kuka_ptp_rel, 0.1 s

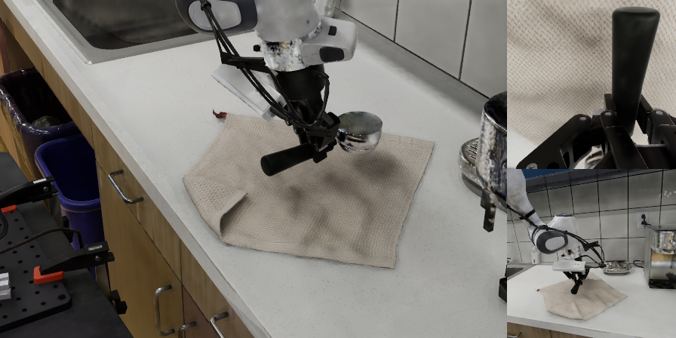R joints 10 19 -22 -134 38 163 -49, 545 -140 233, 25 2 -97, -3 100 1, 25. Camera -75 -1007 858, 43 73 -53, 86 -51 0

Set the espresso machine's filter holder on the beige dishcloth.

PTP_REL {A1 -0.24, A2 0.13, A3 0.28, A4 0.01, A5 0.24, A6 0.17, A7 -0.25}
GRIP(0.4)
